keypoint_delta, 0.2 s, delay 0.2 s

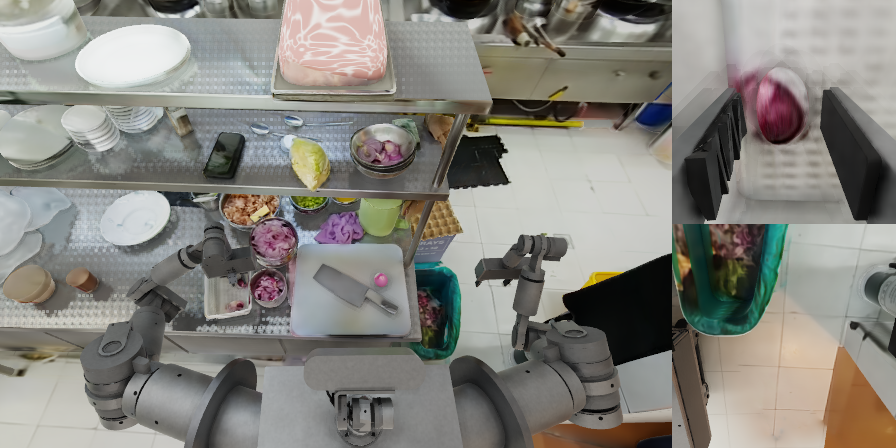R 577 1206 523, 5 100 1, 100 -5 2, 96. L -346 1153 506, 2 99 -10, -98 0 -20, 34. Camera 1184, 0 84 55, 100 0 0

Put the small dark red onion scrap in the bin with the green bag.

L500515500505500499494501497
